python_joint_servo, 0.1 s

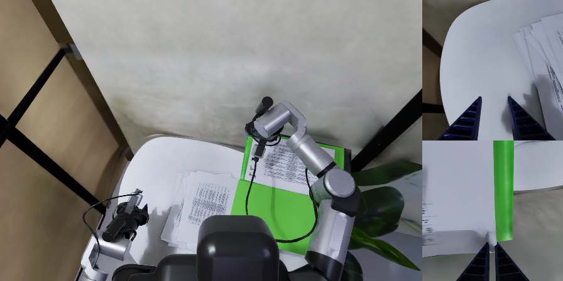R joints -95 -47 65 -63 -82 79 144, 575 -156 308, 26 8 -96, 24 96 14, 9. L joints 23 42 7 -134 36 50 95, 344 311 159, 73 -16 -67, -34 -93 -16, 35. Camera -12 19 1306, 50 0 -87, 0 -100 -1
right.servo_j([-1.650, -0.816, 1.126, -1.094, -1.431, 1.373, 2.514])
right.gripper.move(0.009)
left.servo_j([0.406, 0.728, 0.128, -2.346, 0.626, 0.881, 1.655])
left.gripper.move(0.035)

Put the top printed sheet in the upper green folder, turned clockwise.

right.gripper.move(0.024)
left.gripper.move(0.036)
